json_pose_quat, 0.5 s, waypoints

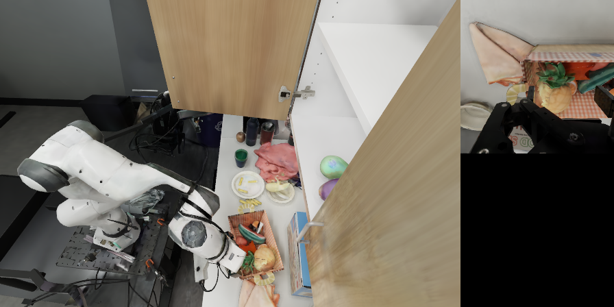R 575 -109 169, 35 11 -93, -31 95 0, 79. Camera 573 -356 1057, -8 65 -76, 99 12 0
{"arm": {"position": [0.575, -0.109, 0.169], "rotation": [0.186, -0.156, 0.970, 0.029], "gripper": 0.079}}

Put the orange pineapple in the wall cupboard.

{"arm": {"position": [0.610, -0.098, 0.076], "rotation": [0.183, -0.205, 0.961, 0.039]}}
